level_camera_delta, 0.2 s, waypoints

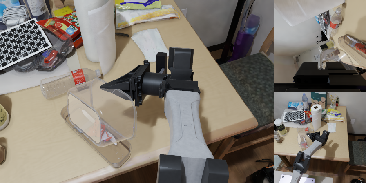R -77 520 378, -94 18 28, 5 91 -42, 1. Camera 748, 0 82 57, 100 0 0

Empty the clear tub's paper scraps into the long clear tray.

R499474509543495478499
